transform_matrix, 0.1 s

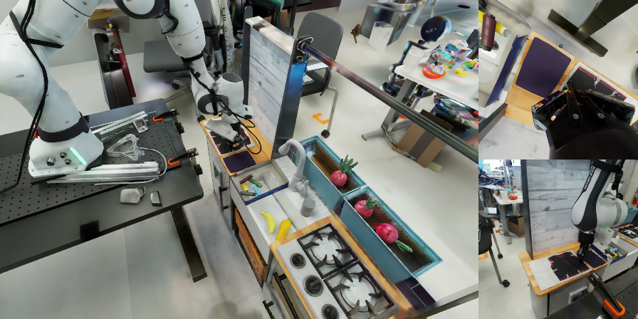R 542 0 20, -2 1 -100, -55 83 2, 1. Camera 272 -754 811, 25 63 -74, 93 -38 0
matrix: -0.833 -0.553 -0.023 0.542 -0.553 0.833 0.008 0.000 0.015 0.019 -1.000 0.020; gripper: 0.001

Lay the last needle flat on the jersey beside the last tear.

matrix: -0.813 -0.582 -0.004 0.541 -0.582 0.813 0.006 0.000 0.000 0.007 -1.000 0.020; gripper: 0.017
